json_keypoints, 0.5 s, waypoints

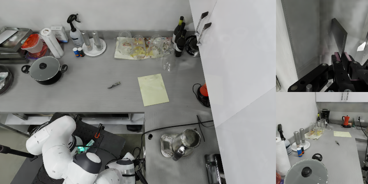R 102 -484 -75, 48 -52 -71, -27 68 -68, 11. Camera -43 -504 1328, 42 16 -89, 35 -93 0
{"arm": {"points": [44.6, -421.6, 9.6, 106.1, -494.2, -65.0, 97.9, -473.5, -85.8]}}

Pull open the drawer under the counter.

{"arm": {"points": [25.4, -386.0, 32.1, 82.2, -428.6, -65.2, 75.7, -411.5, -74.3]}}
